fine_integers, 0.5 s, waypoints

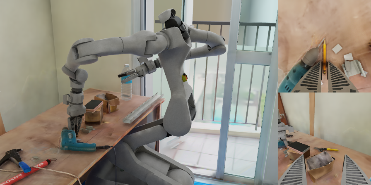R 203 -234 192, 81 48 -34, 52 -86 0, 119. L 297 247 16, 9 8 -99, -39 -91 -11, 18. Base. Camera -544 1681 845, 29 -89 -34, -95 -31 0
20294,-23379,19179,-22624,-6260,-15849,11872,29689,24714,1645,-29823,6187,-1153,1776,0,0,0

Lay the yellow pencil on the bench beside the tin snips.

20278,-23275,19162,-22589,-6179,-15820,11968,29689,24714,1645,-29828,6215,-1189,127,-28,18,-1
